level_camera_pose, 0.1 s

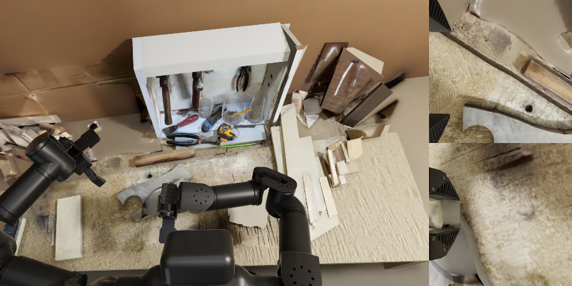R -143 1131 342, 0 98 20, -100 -1 4, 41. L -448 1101 468, 10 99 9, 68 0 -74, 108. Camera 1223, 0 88 48, 100 -1 0
R464783335500598520400499504041 L388775367510599509568500426108

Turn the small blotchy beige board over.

R464779334501600509401500517030
